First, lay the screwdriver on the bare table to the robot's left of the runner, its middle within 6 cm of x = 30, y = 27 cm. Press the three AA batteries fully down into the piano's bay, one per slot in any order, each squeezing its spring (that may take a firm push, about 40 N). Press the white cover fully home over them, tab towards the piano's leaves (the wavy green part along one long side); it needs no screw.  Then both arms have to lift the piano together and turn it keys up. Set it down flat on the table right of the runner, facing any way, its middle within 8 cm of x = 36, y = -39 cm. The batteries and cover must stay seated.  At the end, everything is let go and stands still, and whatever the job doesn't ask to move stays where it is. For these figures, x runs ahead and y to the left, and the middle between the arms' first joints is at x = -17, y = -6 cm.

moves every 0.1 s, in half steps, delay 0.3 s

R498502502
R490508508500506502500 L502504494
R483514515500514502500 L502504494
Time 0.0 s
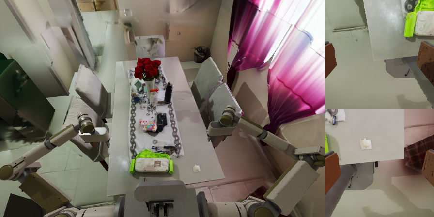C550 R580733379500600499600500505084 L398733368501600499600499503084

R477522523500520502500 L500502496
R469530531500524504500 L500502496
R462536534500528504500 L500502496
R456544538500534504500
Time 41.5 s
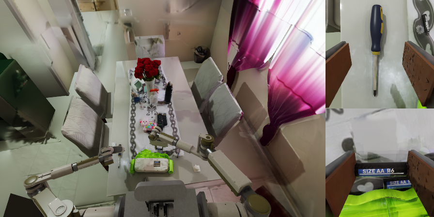C550 R487818405501600500598499482050 L405794389495591541599500514052

R500466504
R500490504
hold
hold
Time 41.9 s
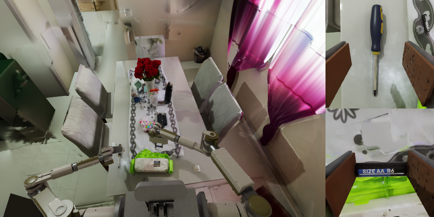C550 R487807405501600500598499482050 L405794389495591541599500514052

hold
R498502492
R495506470500496500490
R491510442498490498490
R488512415498488498490
R490510403500488500490
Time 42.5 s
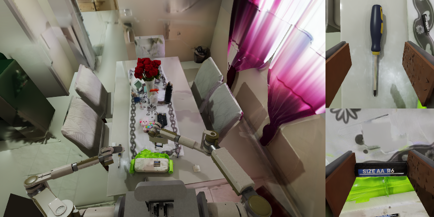C550 R486806404501600500598499483050 L405794389495591541599500514052

R491506395500486500490
R497502398500486500490
R498498406500486502490
R501496426500490504490
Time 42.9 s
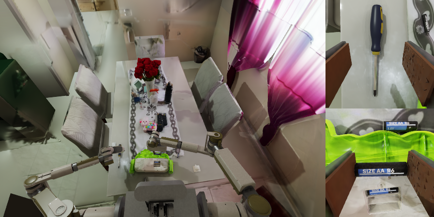C550 R484807388502600500599498490050 L405794389495591541599500514052

R502496454
R505500484
hold
hold
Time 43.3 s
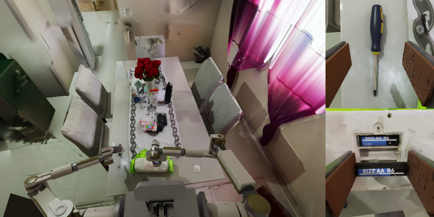C550 R483807368500600500600500499050 L405794389495591541599500514052

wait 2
R500508502
R502522502
R502524498
R500514498
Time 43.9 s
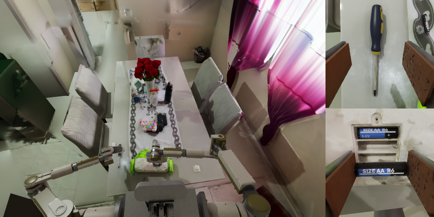C550 R484807367500600500600500499050 L405794389495591541599500514052

hold
hold
hold
hold
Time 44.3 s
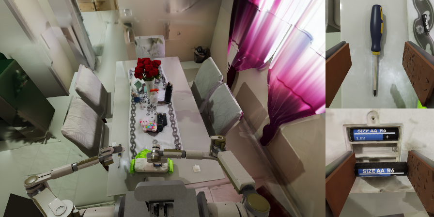C550 R485811367501600500600499499050 L405794389495591541599500514052

hold
R496500500
R496500502
R498500500
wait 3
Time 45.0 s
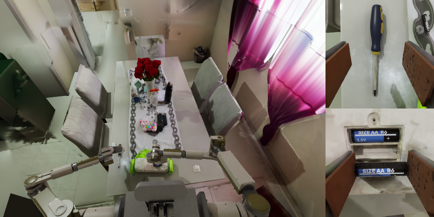C550 R484811367501600500600499499050 L405794389495591541599500514052

hold
R498502500
R496504498
R496502498
hold
R500500500500502500514
R500500500500502500507
hold
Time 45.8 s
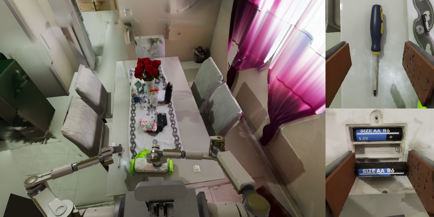C550 R484811367501600500600499499050 L405794389495591541599500514052

hold
hold
hold
hold
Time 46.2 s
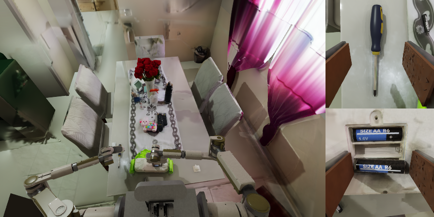C550 R484811367501600500600499498057 L405794389495591541599500514052

R500482500
R500464500
R500476504
R500494502
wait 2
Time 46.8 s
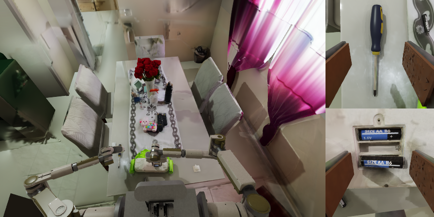C550 R483807367500600501600500498057 L405794389495591541599500514052

R512502503500498500473
R524504503500498500473
R520504501500500500491
R510502500500500500467
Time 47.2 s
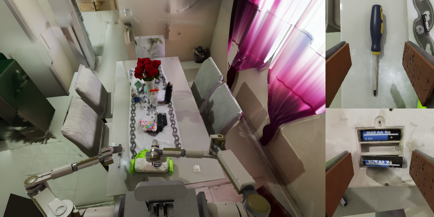C550 R483807368500600501600500498057 L405794389495591541599500514052

R502500500500500500468
R500500500500500500490
hold
hold
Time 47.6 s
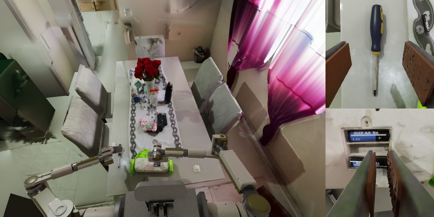C550 R487807368500600501600500499005 L405794389495591541599500514052

hold
R500504500
R500508500
R500510500
R500510500
R498506498
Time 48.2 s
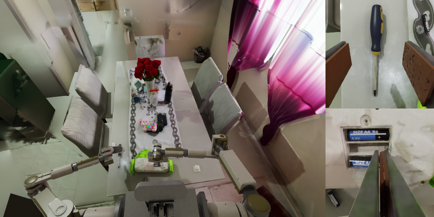C550 R487808367500600500600500499000 L405794389495591541599500514052

R494506498
R494506498
R492504496
R492504494
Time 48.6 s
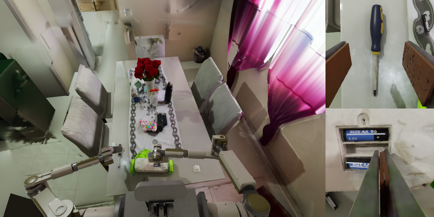C550 R487809367501600500600499499000 L405794389495591541599500514052

R494506494
R494506494
R492504494
R494504498
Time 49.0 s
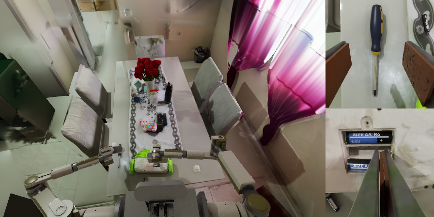C550 R485810368501600502600499499000 L405794389495591541599500514052

R492504498
R492506500
R494506502
R494504502
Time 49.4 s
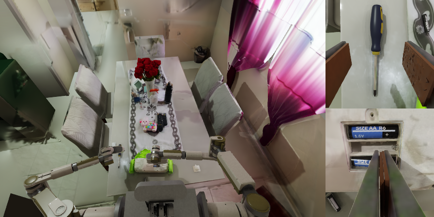C550 R484811366501600501600499499000 L405794389495591541599500514052

R492504502
R496504500
R500504500
R500504500
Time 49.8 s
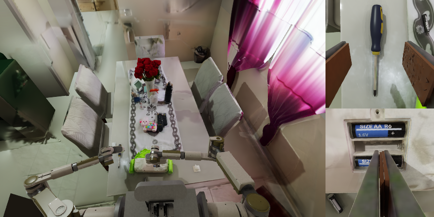C550 R483812366501600500600499499000 L405794389495591541599500514052

R500504498
R500506498
R500506500
R500500500
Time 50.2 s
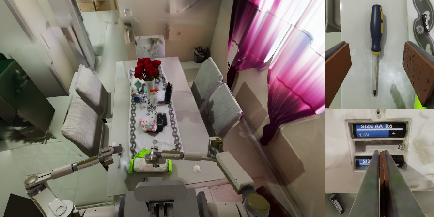C550 R482812366501600501600499500000 L405794389495591541599500514052

hold
R502492500
R504482498
R502478500
R500488500
R500490502
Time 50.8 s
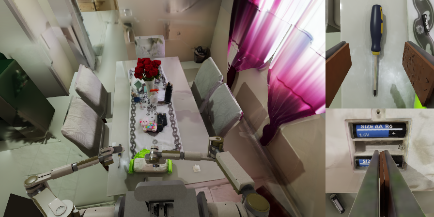C550 R482812366500600501600500499000 L405794389495591541599500514052

R500488500
R504480502500500500540
R506476502500500500540
R504476504502500500540
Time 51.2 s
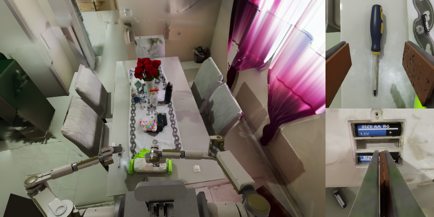C550 R482809366500600501600500499000 L405794389495591541599500514052

R502478502502500500521
R500488500500500500507
R500496500
hold
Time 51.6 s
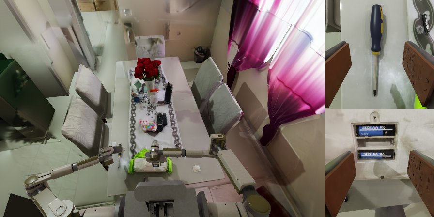C550 R483805366500600501600500499053 L405794389495591541599500514052

hold
R504502506500498500470
R506504510500498500470
R504502506500500500460
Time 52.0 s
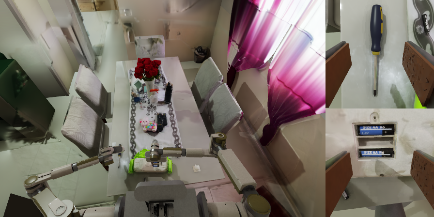C550 R483803366500600501600500499060 L405794389495591541599500514052

R502500502500500500467
R500500500500500500488
hold
hold
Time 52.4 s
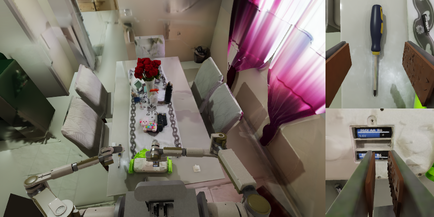C550 R484804367500600501600500500012 L405794389495591541599500514052

hold
R500512500
R500524502
R500524498
R500518498
R500516498
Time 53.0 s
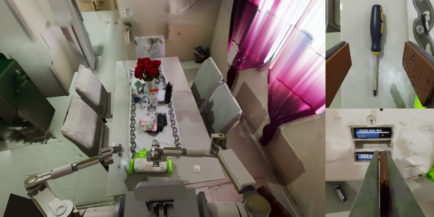C550 R484805367500600501600500500000 L405794389495591541599500514052

R500514498
R500510498
R500506500
R500506500
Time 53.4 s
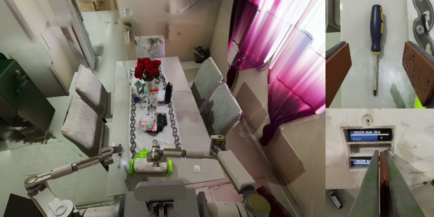C550 R484809367501600501600499500000 L405794389495591541599500514052

R500506500
R500504500
R498504500
R498504498
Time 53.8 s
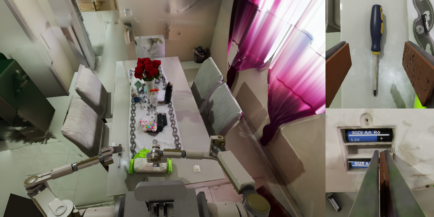C550 R484811367501600501600499500000 L405794389495591541599500514052

R500504498
R500504500
hold
R500504500
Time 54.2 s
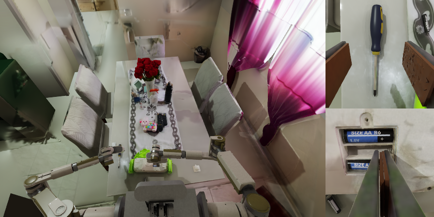C550 R484812367501600501600499500000 L405794389495591541599500514052

R500488500
R500470500
R490468500500500500540
R480470497500500500540
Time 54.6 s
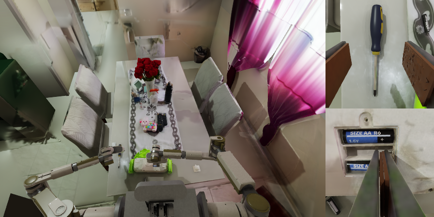C550 R484812368501600501600499500000 L405794389495591541599500514052

R486474497500500500540
R496478500500500500521
R498488502502500500508
hold
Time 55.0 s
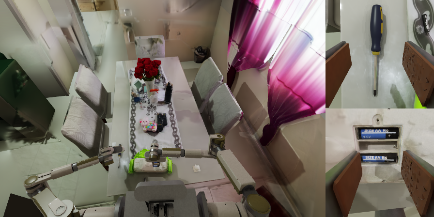C550 R482806367500600501600500500046 L405794389495591541599500514052

hold
hold
hold
R510502500500500500470
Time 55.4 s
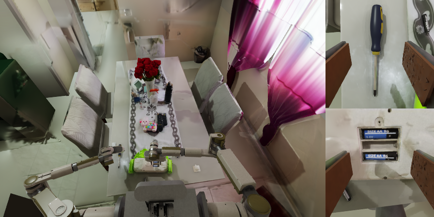C550 R481803368500600501600500500060 L405794389495591541599500514052

R516502501500498500470
R514502501500498500489
R508502502500500500467
R502502500500500500468
R500500500500500500489
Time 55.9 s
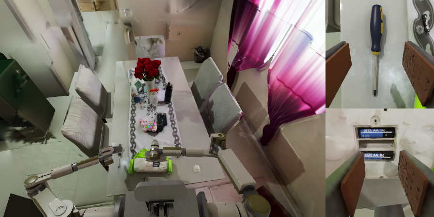C550 R483804367500600501600500500033 L405794389495591541599500514052

hold
hold
hold
R500506500
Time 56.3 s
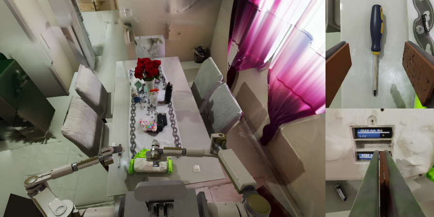C550 R484804367500600501600500500000 L405794389495591541599500514052

R500512500
R500514500
R500512500
R500512500
R500510500
R500508498
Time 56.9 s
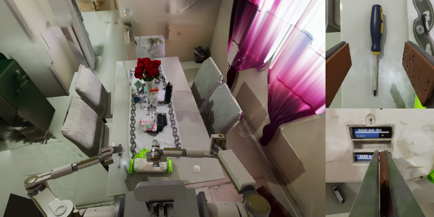C550 R484806367501600501600499501000 L405794389495591541599500514052

R500508498
R500508500
R500506500
R500504500
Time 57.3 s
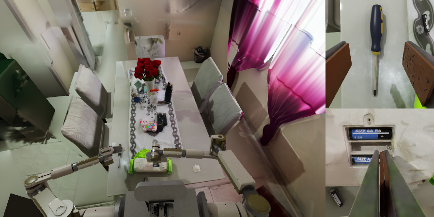C550 R484808367501600501600499500000 L405794389495591541599500514052

R500504500
R500504500
R500506500
R498504500
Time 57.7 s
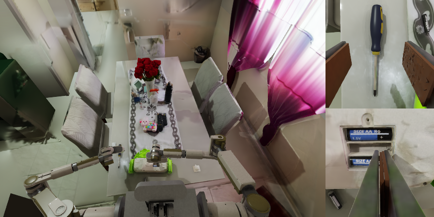C550 R484809367501600501600499500000 L405794389495591541599500514052

R500504498
R500504498
hold
R500504500
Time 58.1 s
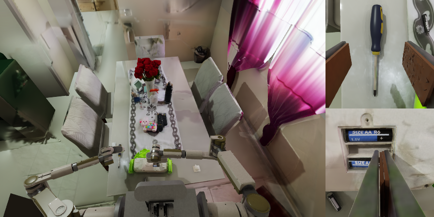C550 R484810367501600501600499500000 L405794389495591541599500514052

R500504500
R500504500
R500504500
R500504500
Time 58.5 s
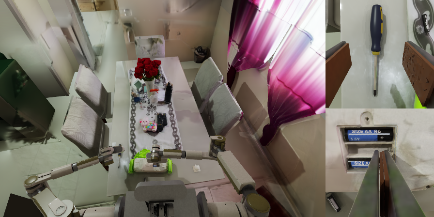C550 R484811367501600501600499500000 L405794389495591541599500514052

R498504500
hold
hold
hold
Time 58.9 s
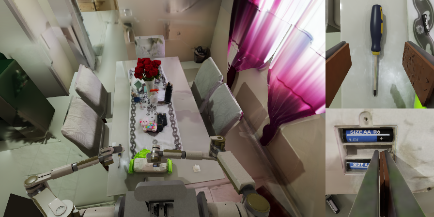C550 R484812367501600501600499500000 L405794389495591541599500514052

hold
R500502498
R500504498498500500500
R500504500
R500504500
R500504498
R500504498
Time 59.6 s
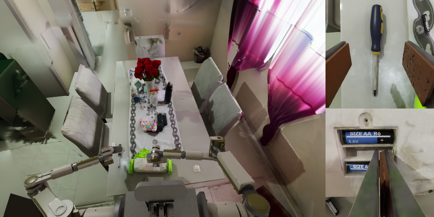C550 R484812368501600501600499500000 L405794389495591541599500514052

R500504500
hold
R500502500
R500504498
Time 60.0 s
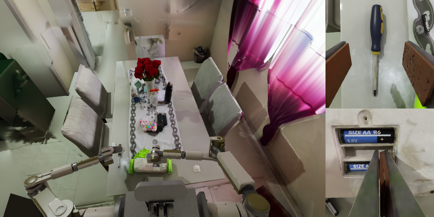C550 R484813367501600500600499500000 L405794389495591541599500514052

R500488498
R500472500
R488470501500500500540
R476470501500500500540
R484474499500500500540
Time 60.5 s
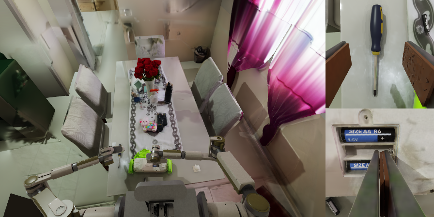C550 R484812367500600500600500501000 L405794389495591541599500514052

R496478500502500500521
R500488500502500500508
hold
hold
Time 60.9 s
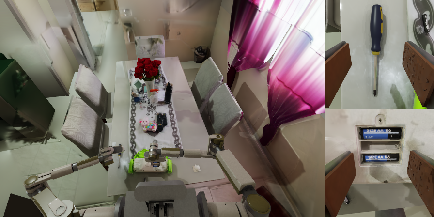C550 R481807367500600500600500501053 L405794389495591541599500514052

hold
R505504520498504500500
R519512571498512498500
R536516624500522498500
R549512650502526500500
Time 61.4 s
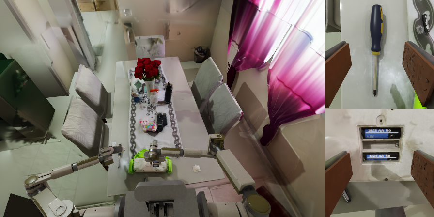C550 R481805367500600500600500500060 L405794389495591541599500514052

R554506639502524500500
R538500590502518500500
R514498535500508500500
R502498506
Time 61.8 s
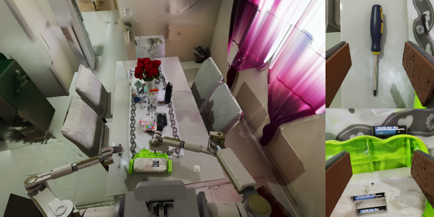C550 R489808393501600500599499485060 L405794389495591541599500514052

hold
hold
hold
R500512498500496500500
